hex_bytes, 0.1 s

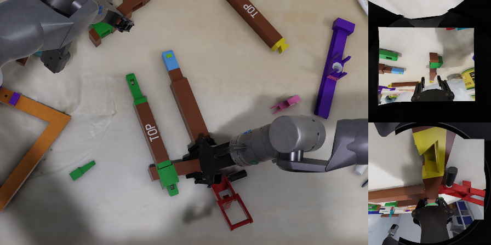R 167 829 112, -49 87 -10, 20 0 -98, 26. L 11 779 404, 32 87 38, -77 0 64, 44. Camera 848, 18 96 23, 98 -18 0

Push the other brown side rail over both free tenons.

800800800800800800CDC7EA81680C81680182D62C
